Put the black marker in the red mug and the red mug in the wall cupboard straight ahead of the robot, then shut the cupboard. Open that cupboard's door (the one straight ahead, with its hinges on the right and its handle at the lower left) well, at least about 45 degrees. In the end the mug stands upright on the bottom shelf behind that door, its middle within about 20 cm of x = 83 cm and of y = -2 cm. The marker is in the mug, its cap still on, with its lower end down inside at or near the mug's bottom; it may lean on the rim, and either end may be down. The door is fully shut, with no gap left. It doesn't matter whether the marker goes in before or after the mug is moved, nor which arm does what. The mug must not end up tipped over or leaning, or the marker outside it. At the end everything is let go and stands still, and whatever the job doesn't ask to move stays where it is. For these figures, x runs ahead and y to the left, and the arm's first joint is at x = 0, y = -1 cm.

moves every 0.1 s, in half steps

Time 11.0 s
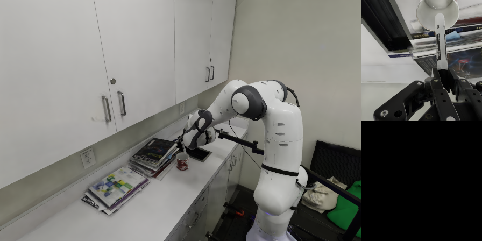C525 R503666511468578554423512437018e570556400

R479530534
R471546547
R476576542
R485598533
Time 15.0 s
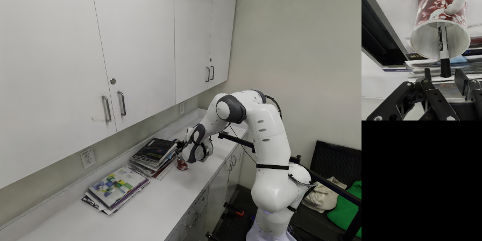C525 R501690515467576555423512437040e561569416

R508334385503494508500
R493336365506492511500
R483344355506492513500
R475352352506492515500
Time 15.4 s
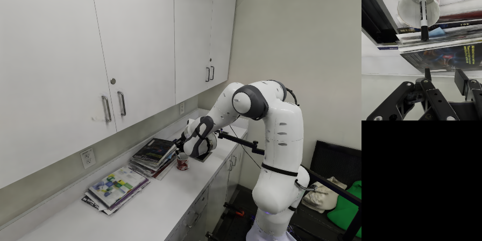C525 R497664500459571558426510434040e571554397

R471356353507492517500
R469358357509490517500
R474360360511488517500
R475360366510488515500
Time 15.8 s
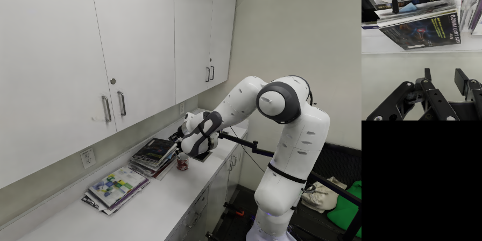C525 R488643481449563558428506431040e581548378

R475362368510488515500
R473362371508490513500
R474362375508490511500
R473362381507492509500
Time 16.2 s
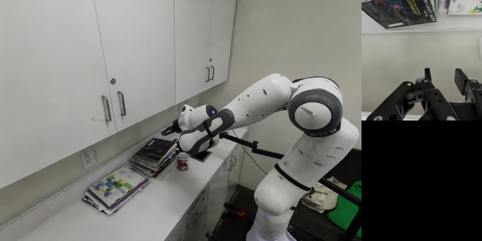C525 R480625464440556557433503426040e590547362

R474362387505492507500
R470364389503494508500
R465360392501494506500
R457358395499494506500
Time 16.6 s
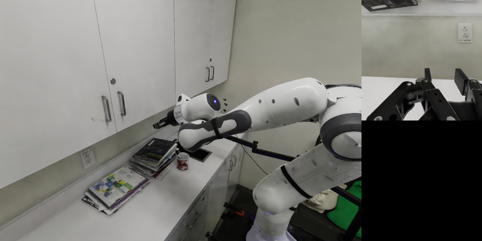C525 R472603444435552554438504422040e599551343

R451356398497494505500
R448360401497496505500
R445362406494496503500
R449380419494496501500
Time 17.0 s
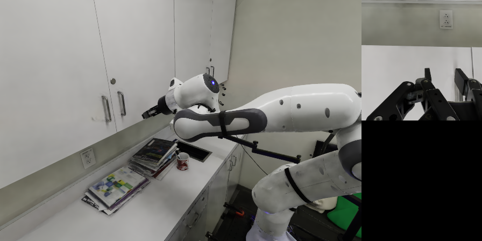C525 R464585430432552551441502419040e602556333

R455394432496496501500
R467422457
R476444474
R486468490
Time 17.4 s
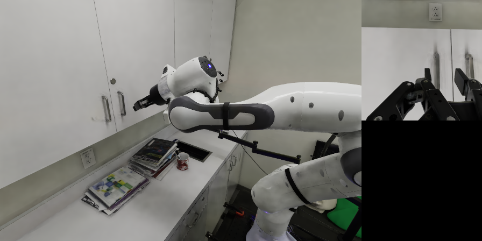C525 R458572420430552549443501418040e602557330

R491482497
R496488501
R496490503
R498490502
R498490502
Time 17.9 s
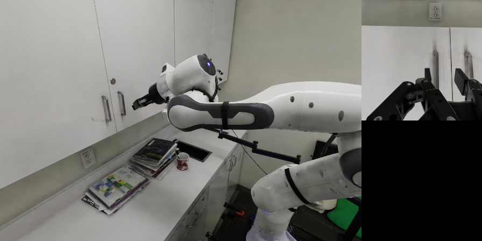C525 R458571420431553549443501418040e601557330

R498490500
R498494500
hold
hold
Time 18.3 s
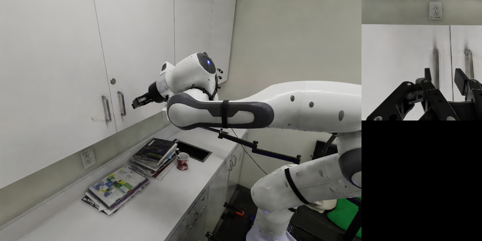C525 R458570420431553549442501418040e601557330

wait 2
R487504506
R476508514
R450514530
R426518546
R413518554
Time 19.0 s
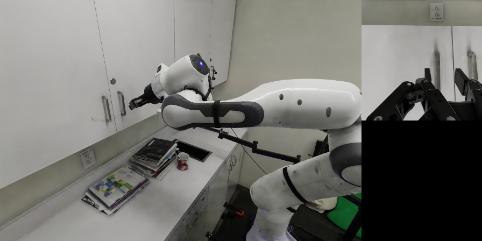C525 R453573423432554550441501419040e595555332

R406516557
R415512550
R426506542499496504500
R444500527499496504500
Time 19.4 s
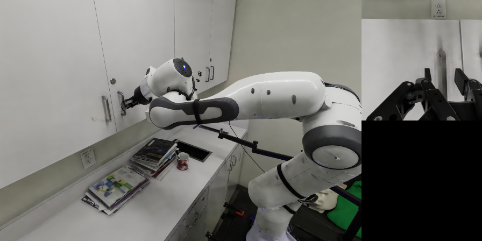C525 R443576431433555550441501419040e586552341

R456496517501496506500
R471492507501496506500
R480494501503496506500
R488494498
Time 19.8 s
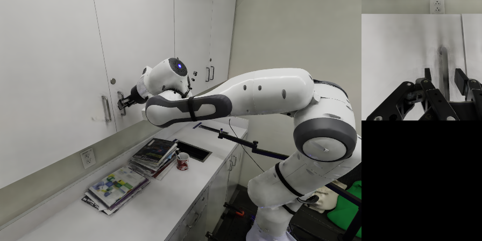C525 R439576433432555549442500419040e583551344

R489494498
R491496497503498504460
R491496497503498504460
R493498497502498502462
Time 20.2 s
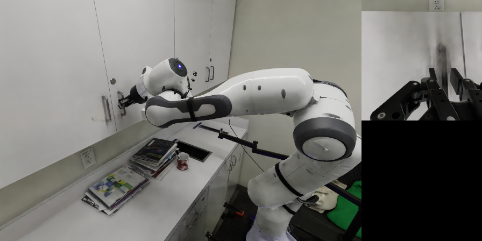C525 R438575433431553549442500418022e583551345

R496500499500498502472
R498500498500500500482
R500500500500500500491
R500500500500500500491
R500500500500500500491
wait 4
R509500494
R517500489500498500491
R545500477500496500491
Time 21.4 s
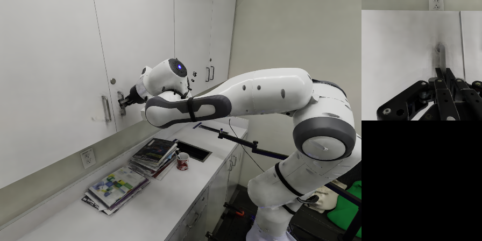C525 R438575432431553549443500418009e583550345

R573500462500492500491
R613500446500490500491
R646500434500488500491
R673500432502488500491
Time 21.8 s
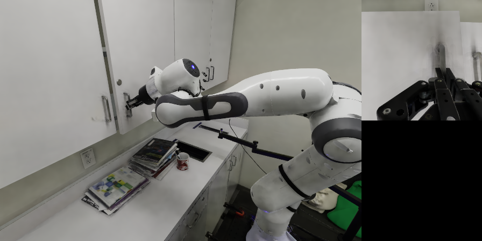C525 R448575427428553544448500415009e595551342

R692500435502490500491
R704500445500490500491
R709500455500488500491
R710500469500488502491
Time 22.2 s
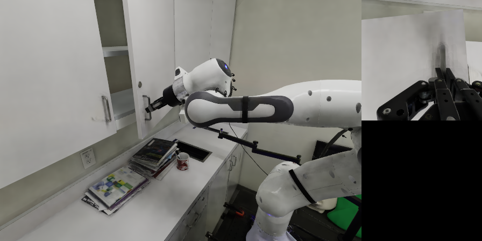C525 R468575420426554540453501412009e614557335

R710500481501486504491
R708500495501486504491
R704500508501486504491
R700500523501486506491
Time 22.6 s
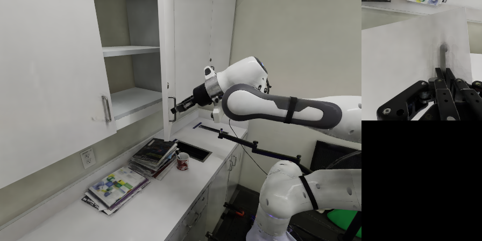C525 R497575417424555533460500408009e637574329

R696500534501488506491
R690500547503488506491
R683500556503488506491
R673500568505488505491
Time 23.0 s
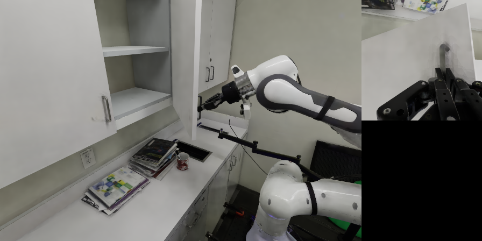C525 R519575421421555527466499406009e648588326

R663502573505490505491
R639502573505490503491
R616502569502492502491
R581502554502492500491
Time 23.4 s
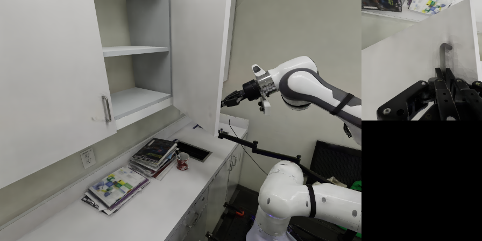C525 R542575431418552524471499404009e653597325

R555502540502494498491
R528502524502494498491
R512502514
R506502509
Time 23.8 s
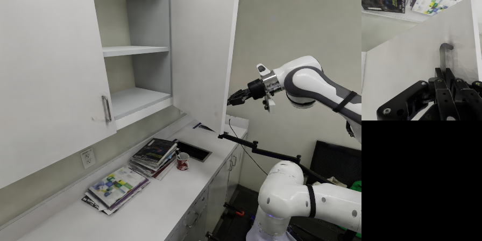C525 R547575434418552524472500404009e653597326

R503502508
R503502508
R503502508
R501502506
R497502505
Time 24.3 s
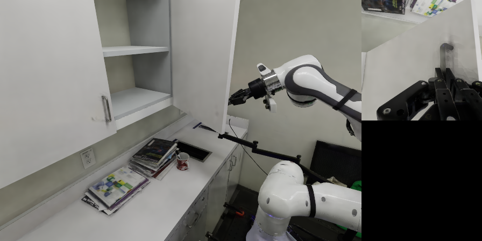C525 R548575435418553523473500404009e653596326

R494502501
R492502501
R492502501
R492502501
R492502501
R492502501500500502514
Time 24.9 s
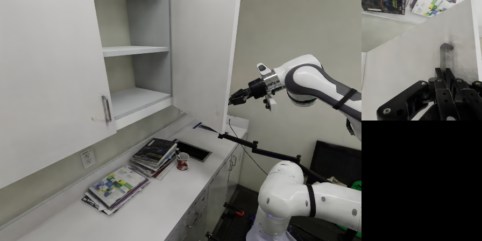C525 R548575435419553523473501404009e653596326

R492502501500500502513
R492502501500500502513
R491504497498500502505
R493502493
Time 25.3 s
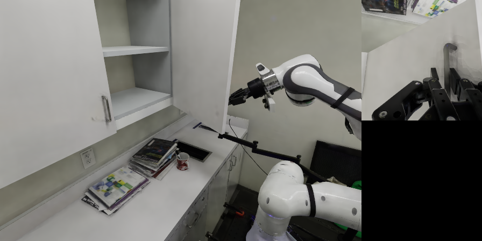C525 R548575436419554523473501404022e652594326

R496500490
R496500490
R498500490
R499502492
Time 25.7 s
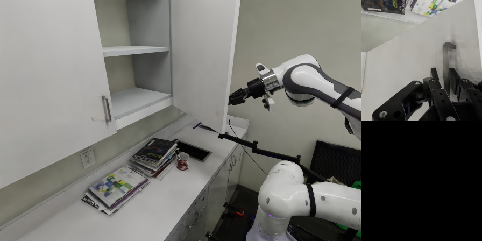C525 R548575436418553522473500404022e652594327

R499502492
R499502492
R509500491
R519498491
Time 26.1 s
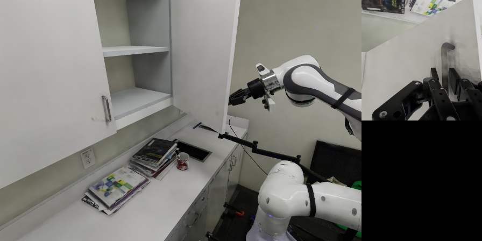C525 R548575436418553523473500404022e652595326

R543496487
R562496484
R574498466499498496500
R579496449499496494500
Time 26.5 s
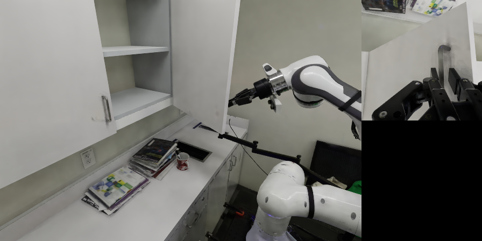C525 R554574433418552523473500404022e652600322

R567496423498498488500e475544445
R553496402496500485500e461544435
R505502390495508481500
R459506385493516479500
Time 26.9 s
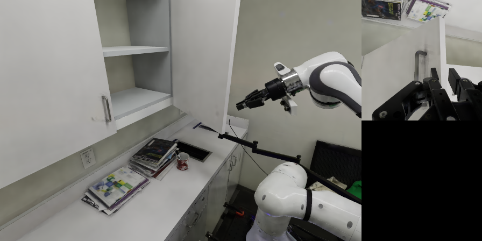C525 R559573420420556523473501404022e647606313

R413516384488524476500
R385528387486528474500e425508435
R374550411483534472510e420498440
R374566435483542472510
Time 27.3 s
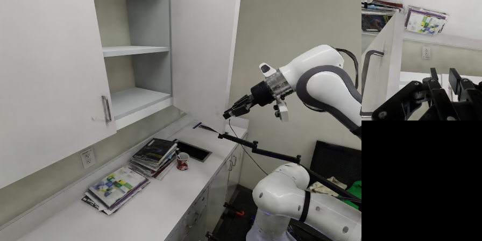C525 R541577403432567530461501408028e637608304

R385592480484548474508
R391608517484554476500
R401620552484556478500
R404626570484556478500e409418490
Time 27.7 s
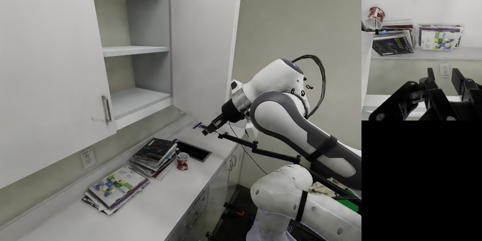C525 R525594404450576541438502421032e622605297

R407626579485556480500e401400502
R403626578485554480500
R408626581485552484500
R411626587486552488500
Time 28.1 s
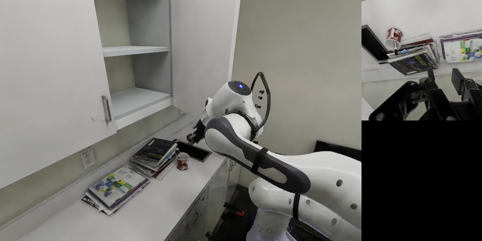C525 R514612415469582548421505439032e609596296

R420624598491550491500
R427622603493548495500
R436618609498544500500
R443616612501542506500
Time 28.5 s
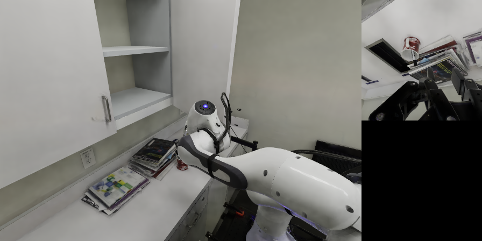C525 R508632432486583554408509462032e586585299

R456614616504538512500
R464612619506536515500
R473608624509532519500
R477608625511530520500
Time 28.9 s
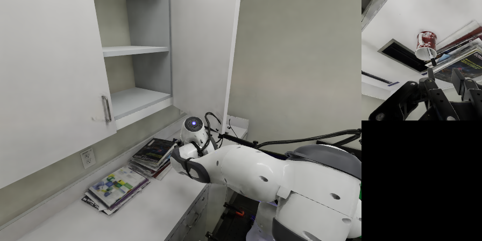C525 R510652455496578563401507486032e561578312

R478606627514530522500
R476606629514528524500
R474606632514528526500e373472694
R473604634515526528500
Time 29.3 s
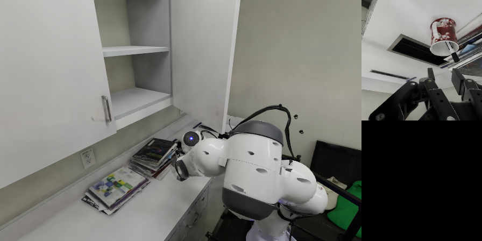C525 R516668476504570572400502504032e540576334

R470600630515526530500
R466594631515524530500
R459580614515520528500
R455568602514516524500
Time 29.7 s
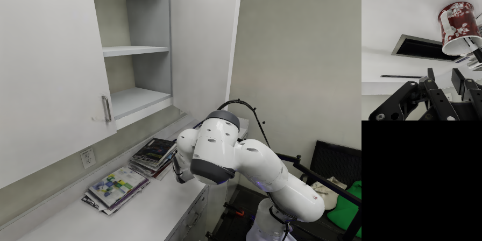C525 R520682493508565576402492517032e526579360

R451548575513510518500
R448534553510506513500
R444518529507500509500
R441506513505496507500
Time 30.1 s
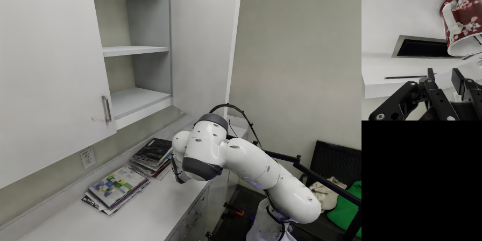C525 R521689503511562577404487524032e521586370

R442498505505496507500
R445496501503494508500
R447494500503496508500e497504496
R449494500503496508500
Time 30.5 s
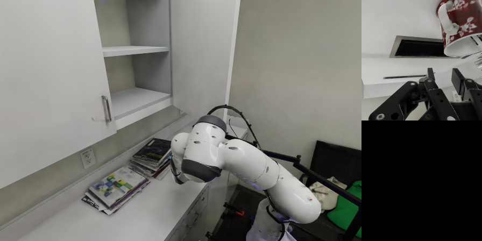C525 R519689503510561578404485523032e520588370

R456496501501494506500
R470496503
R488496504e500500500
Re502498498
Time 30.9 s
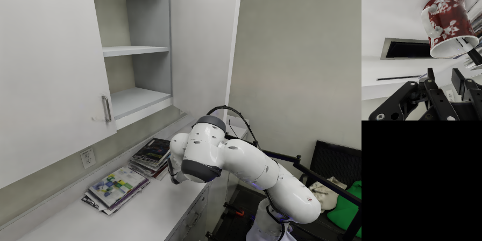C525 R513689504506561579404483520032e520588370

R506498499
R512500496
R511504492
R505502493
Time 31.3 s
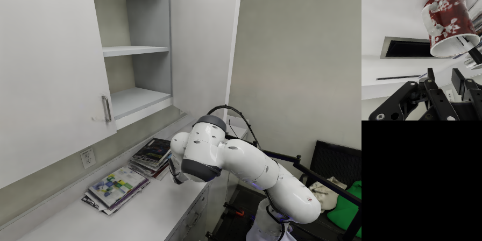C525 R514689504506561579404483521032e520588371

R503500493
R499498494
R497498494
R497500494
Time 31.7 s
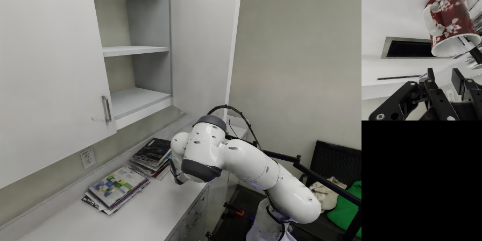C525 R514688504506561579404483521032e520588370

R497500496
hold
hold
hold
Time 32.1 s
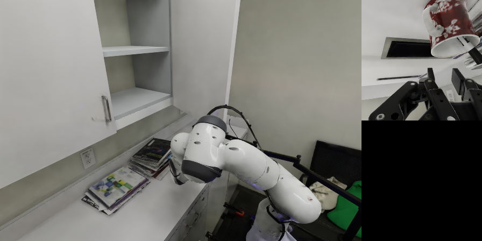C525 R514688503506561579404483521032e520588370

hold
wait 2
R500514510
R501528520
R502558538
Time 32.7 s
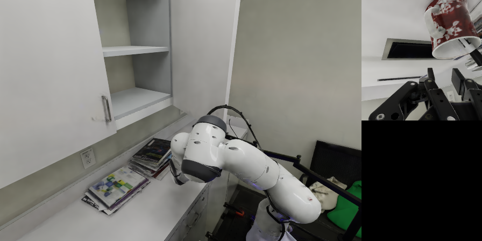C525 R515690503507562578404484521032e520588371

R503582558
R503584568
R501582573506500501500
R497564559508500501500
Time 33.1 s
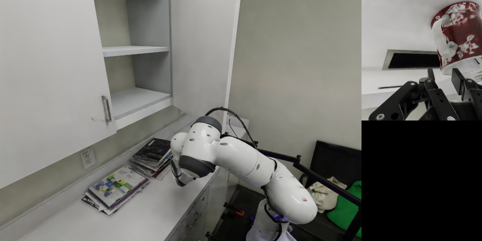C525 R517701510508564577404485523032e518594381

R491548544508498501500
R486528528509498503500
R487516518507498503500
R488508514507498503500
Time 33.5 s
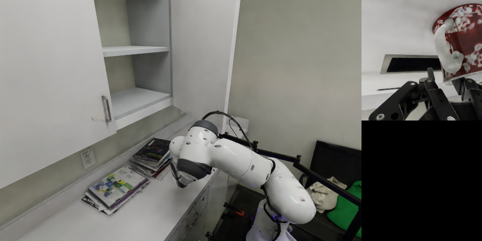C525 R516705513508563577404485523032e517599385

R492506513505498503500
R492506511505498503500
R494506511e495516509
R496506511
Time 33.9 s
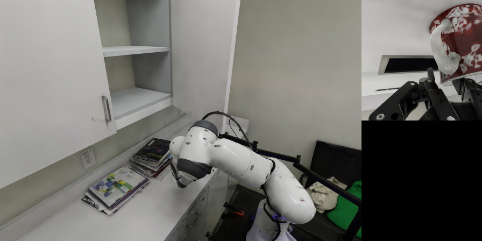C525 R516705513507563578404484522032e517599385

R499504508
R503500508
R501496504
R498496502
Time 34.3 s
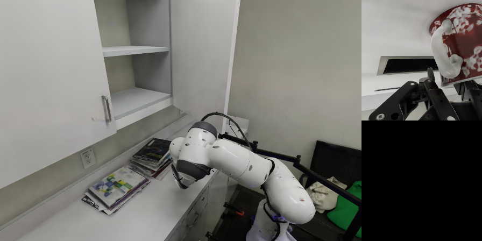C525 R516706514506561579404483521032e516601386

R498496500
R500496498
hold
R501500496
